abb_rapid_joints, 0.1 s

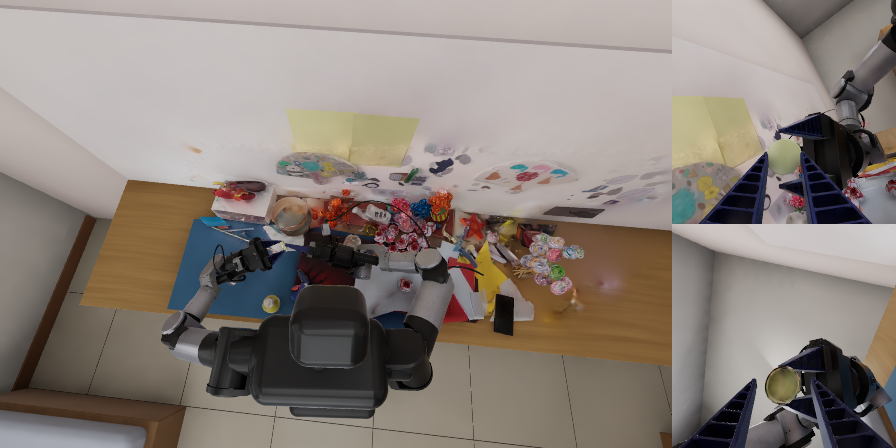R joints -73 -43 97 -98 -63 -52 -11, 330 138 298, 18 93 33, 27 27 -92, 50. L joints -10 55 -27 -85 3 -79 61, 323 158 299, 18 -83 52, -84 -40 -37, 31. Camera 66 -43 1244, 34 2 -94, 2 -100 -1
T_ROB_R: MoveAbsJ [-72.6,-43.5,97.3,-97.8,-62.8,-51.6,-11.3], vmax, fine, tool0;
T_ROB_R: g_MoveTo 50.2;
T_ROB_L: MoveAbsJ [-10.3,54.7,-26.5,-85.3,3.0,-79.2,61.1], vmax, fine, tool0;
T_ROB_L: g_MoveTo 30.9;

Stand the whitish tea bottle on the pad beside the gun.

T_ROB_R: MoveAbsJ [-73.9,-47.4,99.5,-95.4,-58.8,-55.4,-6.9], vmax, fine, tool0;
T_ROB_R: g_MoveTo 54.4;
T_ROB_L: g_MoveTo 23.8;
